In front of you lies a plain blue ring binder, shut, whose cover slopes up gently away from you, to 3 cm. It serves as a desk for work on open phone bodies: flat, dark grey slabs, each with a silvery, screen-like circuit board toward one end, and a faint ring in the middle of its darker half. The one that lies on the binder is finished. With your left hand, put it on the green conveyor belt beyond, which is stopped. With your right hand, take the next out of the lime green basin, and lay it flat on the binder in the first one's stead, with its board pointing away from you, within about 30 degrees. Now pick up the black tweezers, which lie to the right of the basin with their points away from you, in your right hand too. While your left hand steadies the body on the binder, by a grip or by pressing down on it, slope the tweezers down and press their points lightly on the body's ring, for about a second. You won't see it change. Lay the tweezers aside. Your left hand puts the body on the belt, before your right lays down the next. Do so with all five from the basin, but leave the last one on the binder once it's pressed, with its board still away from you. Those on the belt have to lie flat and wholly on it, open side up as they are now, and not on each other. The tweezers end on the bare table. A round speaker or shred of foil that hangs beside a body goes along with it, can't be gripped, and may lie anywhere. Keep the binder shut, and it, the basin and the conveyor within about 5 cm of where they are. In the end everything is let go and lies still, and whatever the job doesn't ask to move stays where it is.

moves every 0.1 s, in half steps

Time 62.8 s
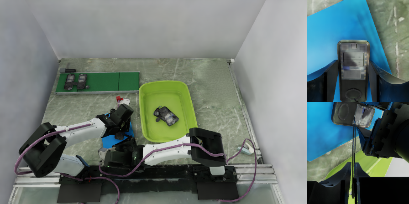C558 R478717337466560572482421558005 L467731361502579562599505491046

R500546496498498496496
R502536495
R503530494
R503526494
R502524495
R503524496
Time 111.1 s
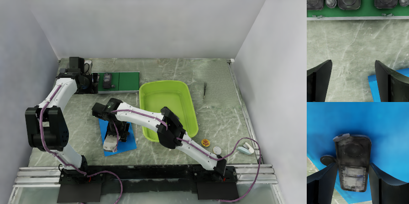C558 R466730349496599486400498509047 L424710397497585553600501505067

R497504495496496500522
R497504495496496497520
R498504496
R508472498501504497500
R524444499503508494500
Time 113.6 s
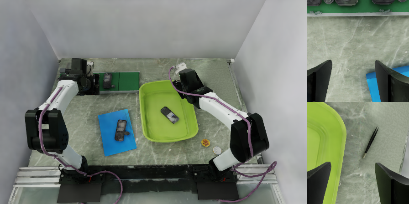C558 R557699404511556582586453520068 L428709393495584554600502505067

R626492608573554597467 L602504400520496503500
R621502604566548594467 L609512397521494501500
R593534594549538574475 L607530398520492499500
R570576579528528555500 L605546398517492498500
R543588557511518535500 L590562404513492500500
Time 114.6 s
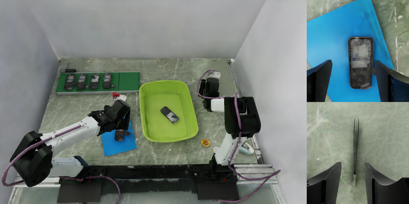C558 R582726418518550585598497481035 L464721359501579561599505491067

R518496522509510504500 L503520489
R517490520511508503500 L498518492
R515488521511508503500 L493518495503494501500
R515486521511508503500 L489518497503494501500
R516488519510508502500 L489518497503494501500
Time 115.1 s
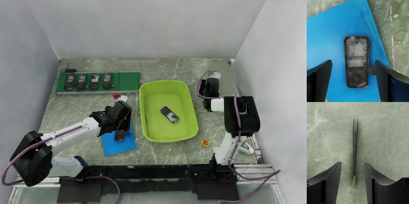C558 R583726418518549585598497481035 L466721359502579561600504491067

R516488519510508502500 L488518495501494502500
R514488518508506503500 L491514496
R510488515507506501500 L496506500
R506486512504504500500
R504486512
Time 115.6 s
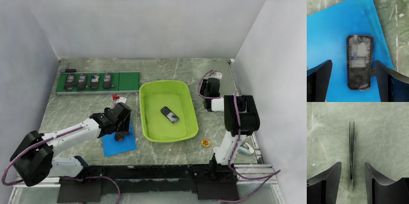C558 R584727419520548586598499478035 L464723358500579562600505494067

R500488509
R500494504
hold
hold
hold
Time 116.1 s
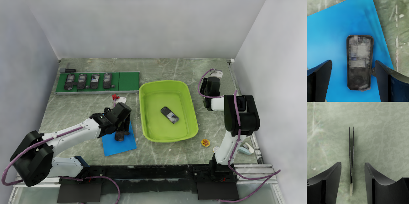C558 R585725421521546586597499477035 L464723358500579562600505494067

hold
R497514499502498499495 L513514507502502499500
R496526500504498500495 L524526517505502497500
R495536498 L521538514
R495544494500498500500 L514538511504500498500
R495540487 L506522508503500496500
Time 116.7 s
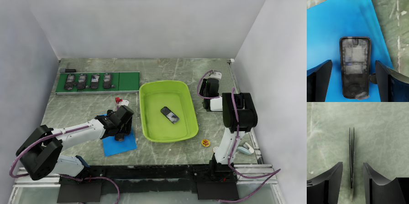C558 R585728422521545587597500477031 L466730359500579561600506492067

R495538482496498500500 L506510508503498496500
R494530480 L506502508
R494524480 L503500505
R494522480 L502500504
R494520480
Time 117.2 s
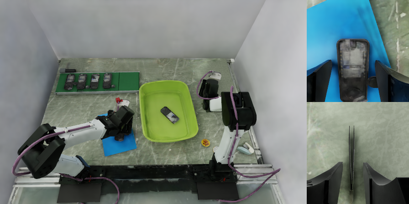C558 R585730422521544587597500477031 L467731359500579562600505493067

R494522480
R494522480
R495520482
R494512489
R494504497
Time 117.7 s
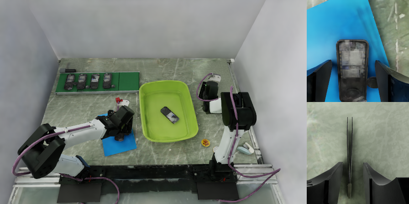C558 R585732420521546586597499477031 L467731360501579562600505493067

R496502500
R496502500
hold
hold
R499500498500498500470 L500500500500500500462
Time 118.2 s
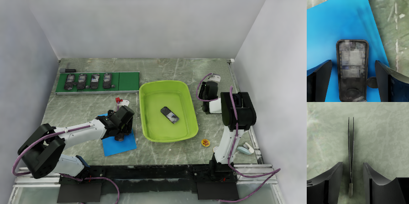C558 R584732420521546586597499477026 L467731360501579562600505493063

R500500500500498500470 L500500500500500500462
R500500500500498500480 L500500500500500500472
R499502498 L500500500500500500484
L500500500500500500484
L500500500500502500484
R498480496492496497496
R496458493488492495496
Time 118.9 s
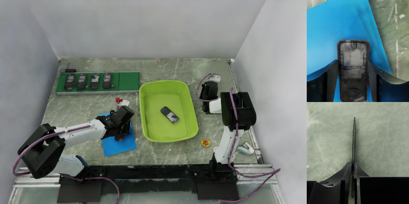C558 R584732420520546586597499478005 L467731360501578562600505493046

R497412490480484488496
R499368494478476480496
R497330481480468465496
R494320458481464454496
R469366410480460443496
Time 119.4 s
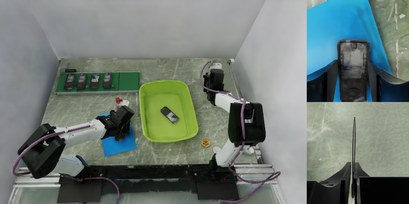C558 R583709417515551585598483493005 L467731360501578562600505493046

R439414378477456438496
R417458356477452438496
R417490340474452437496
R429502336477456438496
R434498341481458438496 L501502497
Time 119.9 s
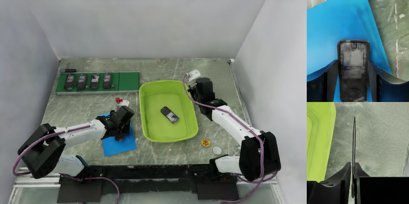C558 R562701391502556583584454529005 L467731360501578562600505493046

R436494346488458441496
R440494349490460442496
R441492355496460444496
R439490360498462445496
R437486364504460446496
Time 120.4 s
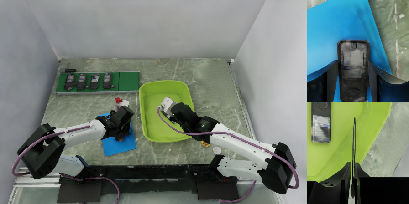C558 R540701362486560579549435558005 L467731360501578562600504493046

R435476369508460451496
R424462375515460459496
R414454378519458463496
R406460375521456467496
R400466376522454468496
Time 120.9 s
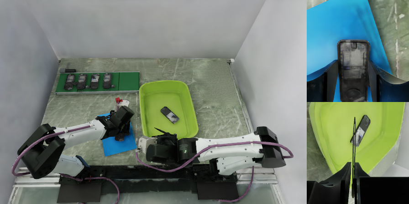C558 R518700332470562572503425566005 L467731360501578562600504493046

R380488393518458477496
R358508413515462485496
R354534470511478494496
R345548510507488501496
R369538543505496504496
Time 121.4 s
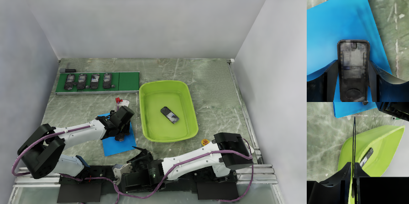C558 R493711319464564568478423560005 L467731360501578562600505493046

R391520563505500504496
R421500561505502506496
R440488549505502506496
R456484536505502504496
R467484528505502504496
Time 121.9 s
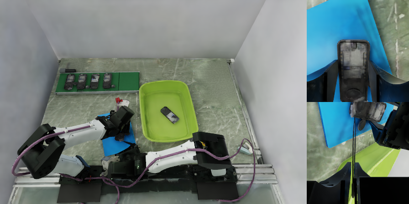C558 R482717328465564569478423560005 L467731360501578562600505493046

R477484525505502502496
R485484523505504502496
R487482518504504503496
R488478515505504504496
R487474514503504505496
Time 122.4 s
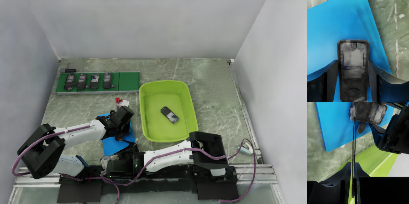C558 R481719329466564569477423559005 L467731360501578562600505493046

R487474514503504505496
R489474513505504504496
R489476514505504504496
R493478513
R498486510
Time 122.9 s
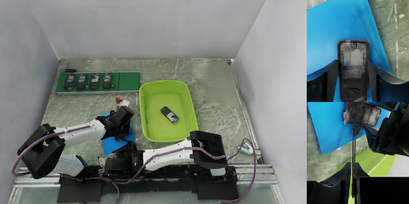C558 R479717330465563570480422560005 L467731360501578562600505493046

R504492507
R506496503
R508498503
R505500502
R505500502
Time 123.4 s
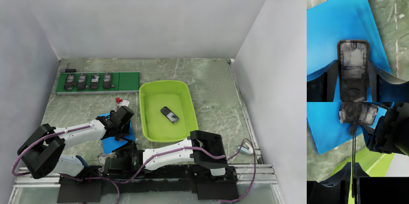C558 R479715331466561571480421558005 L467731360501578562600505493046

hold
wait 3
R494514505498498501496
R486528512
R489538513
R492544511
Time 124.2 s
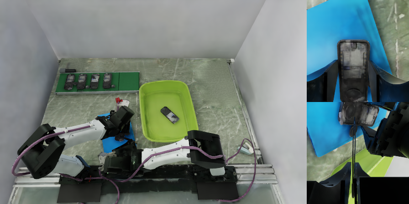C558 R479718333467561572479421558005 L467731360501578562600505493046

R495536503
R499530498
R501524497
R503522496
R503522496
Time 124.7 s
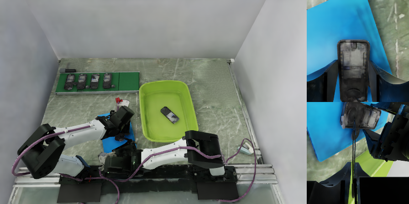C558 R478719334466561572480421557005 L467731360501578562600505493046

R503520496
R503520496
R503518496
R501514497
R501512497
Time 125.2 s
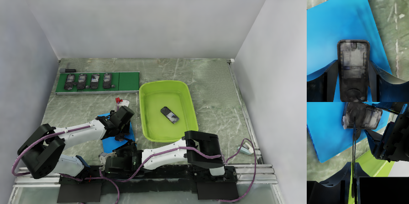C558 R478721334465560572481420557005 L467731360501578562600505493046

R500512496
R502510495
R503510496
R503510496
R503510496
R503510496
R503508496
R503508496
R519484493498504496496
R536460491500508496496
R573440462501508493496
R608424435503508492496
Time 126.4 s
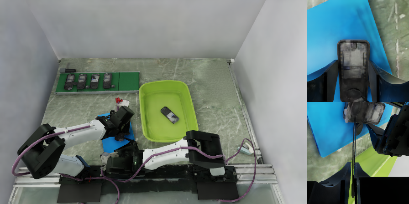C558 R483720332469562572480422559005 L467731360501578563600505493046

R635402421503506496496
R647386422505504502496
R649384466502512512496
R649394506498520519496
R632422565493532530496
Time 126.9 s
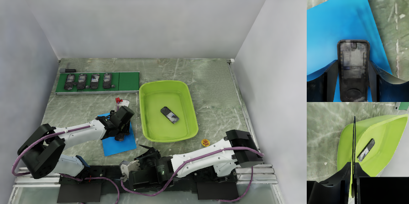C558 R506705320466565568483425564005 L467731360501578563600505493046

R611446602491542539496
R599466636491550543496
R585474643491550548496
R575478641494546550496
R570476644500544552496
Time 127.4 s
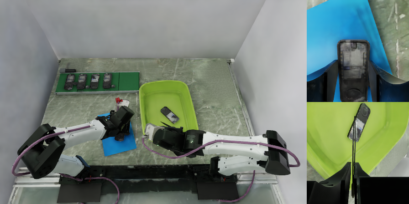C558 R529702347478565573525432569005 L467731360501578563600505493046

R567476648502544553496
R565476649506544551496
R564464654511544555496
R564452658517544559496
R566450664520546560496
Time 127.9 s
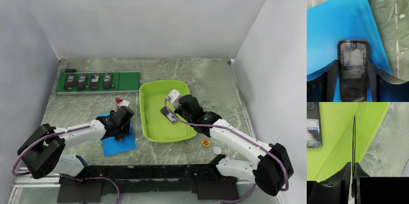C558 R550704375490562578566446552005 L467731360501578563600505493046

R568446667524546560496
R568436672529546561496
R568420681537548562496
R575416684542550564496
R580418686546552562496
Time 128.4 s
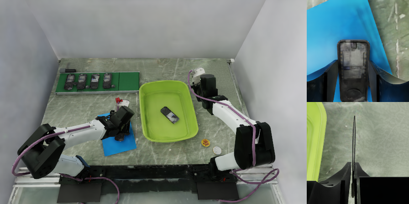C558 R568706400501559581591465524005 L467731360501578563600505493046

R584464664547558561496
R585504643548564558496
R552550588542554550496
R523574549536544540496
R500562522531528525496
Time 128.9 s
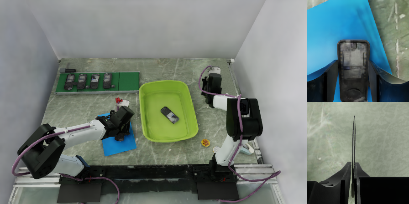C558 R583724418514553584599494487005 L467731360501578563600505493046

R493542522526516516496
R491508534526508507496
R491490539526504502496
R491488531521504501496
R491496522514504502496
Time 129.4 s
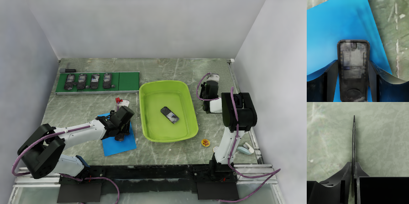C558 R583732420515548586599498483005 L467731360501578563600505493046

R491502514507504501496
R492508506
R493508504
R492508502
R493508499
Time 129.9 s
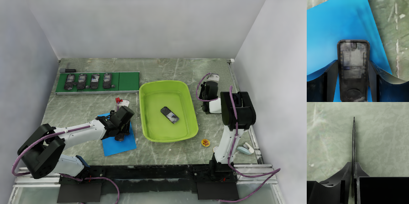C558 R583732421515545588599499483005 L467731360501578563600505493046

R493510499
R493508499498504501522
R493510499498502501522
R493508499498502501520
R500508496
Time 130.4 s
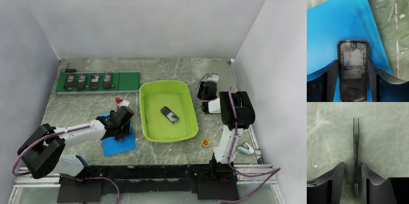C558 R581732422515544588599500483026 L467731360501578563600505493046

R502508495496504500500
R502508495495502498500
R502508495495502498500
R501488493488498499540 L504474498496502502490
R499466489483496498540 L505448497492506502490
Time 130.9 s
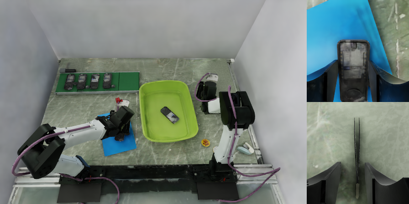C558 R581732421516545588598500483050 L466731359500579561600506492046

R508420485471494492532 L508404529495508498490
R518374482465494489505 L516362570503508492490
R507328474461490482500 L516358640514504484490
R493292470463486476500 L509378684519502484490
R448338434454478472500 L494428697511500490490
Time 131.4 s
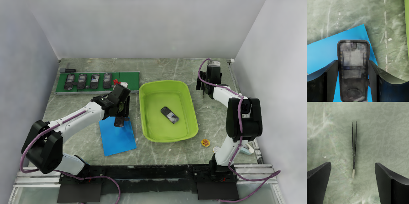C558 R581712419517563576599490486067 L466715375502582557600501495046

R406400400442472471500 L486456696504500495490
R362460376434460476500 L488454695507500496490
R349480369432456481500 L487444698511500494490
R354474378438454489500 L486446699513500495490
R355472386441456494500 L479456695514498497490
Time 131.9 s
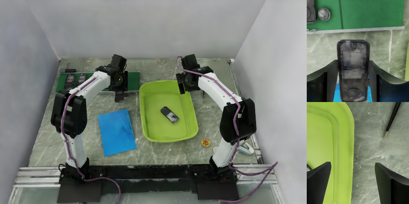C558 R554704402509584553596478517067 L463715406500586551600499502046

R352480387443450498500 L477480674512498501490
R347484392443446503500 L476498654510500502490
R366534410443442507500 L480504618509502504490
R386580428445440511500 L483502594511502503490
R442606462455452510500 L487488570513502503490
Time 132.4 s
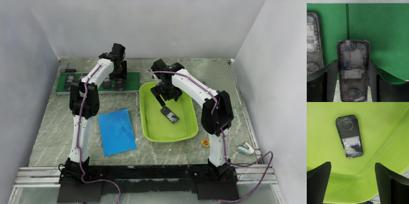C558 R526710383500598520583489554067 L458724430497588547600500506046

R480606492470464511500 L492474563517504502490
R502570512486476512500 L494466557519504502490
R506540524497484513500 L492466554519504502490
R501512533506490511500 L493462547521502501490
R498502530507494510500 L493460544521502501490
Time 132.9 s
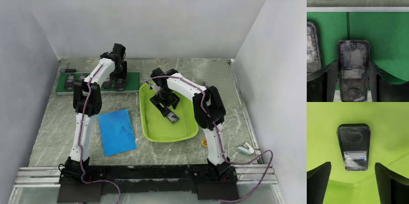C558 R527727380500600502576498565067 L458728433496589544600502507046

R494498523507496510500 L494454541521502501490
R495494521507496510500 L495452543522504500490
R495492521507496510500 L497452542522504500490
R497490520507496510500 L495452543522504500490
R496490518506496508500 L497454542522502500490
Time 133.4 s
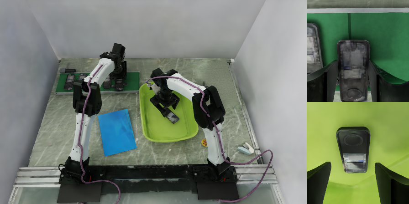C558 R527728381500600502575498566067 L457728434496589545600502506046

R496490518506498508500 L500456538520502499490
R495490516505498509500 L502464530515502499490
R495490512504498507500 L504474516511500499490
R495490507503498505500 L503486505
R493490504 L501496497
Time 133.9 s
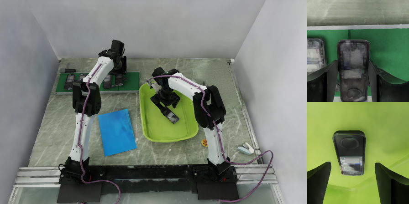C558 R527728383498600503574499567068 L457723440497585553600500505046

R495490503 L498498492
R495490503 L498500492
R496490502 L498500492
R496490502 L498500492
R496490502 L499498494
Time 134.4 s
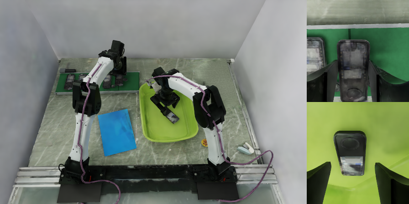C558 R527728383497600503574500567068 L457724439497585552600501505046

R497490504 L500494496
R497490504 L499492498
R497490504 L502494499
R499490503 L502500499
R499492503 L501504497
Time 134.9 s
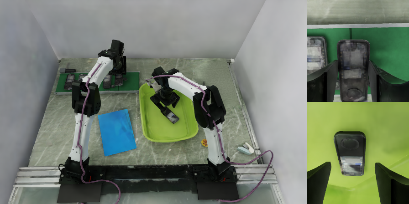C558 R526727383497600504574500567068 L457722439497585553600501505046

R500494500 L501506497
L499506498
L502504499
L500504500
L502504499
hold
R496518500500498500500 L501520502
R489536501503496501500 L499538507
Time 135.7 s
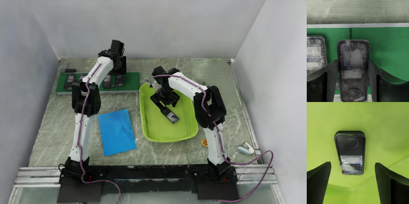C558 R526727383496600505574500567068 L457723439497585553600501505046

R489544501 L499546507
R490554498 L500548509
R494550492496496497500 L502542508
R495546491496496497500 L501538506
R497540490495496496500 L501532506
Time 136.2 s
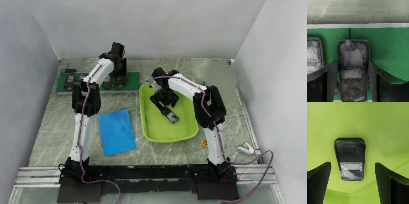C558 R525729384495600507574499567068 L457727439497585553600501505046

R497540490495496496500 L501526506
R500540487494496497500 L501522506
R500540487494496497500 L501520506
R501540488494496497500 L500522504
R500540487493496495500 L499522503
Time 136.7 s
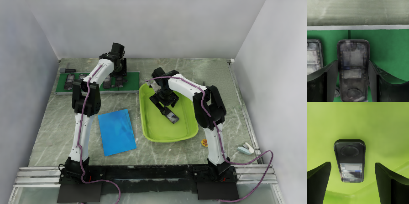C558 R525729385494600507574499567068 L457727439497584554600500505046

R501536488494496497500 L500522500
R500530491495498496500 L500520500
R502522495 L499520498
R500508500 L499516498
L499508498
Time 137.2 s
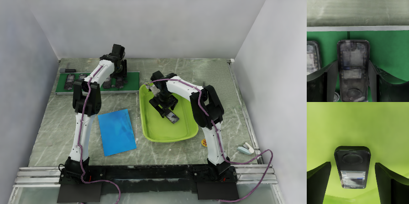C558 R525734383496600505573500568068 L457730440497585553600501505046

R501496502
hold
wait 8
R500498500500500500463 L499500498498502501516
R500498500500500500463 L499500498498502501516
R500496500500500500472 L500500500500500500515
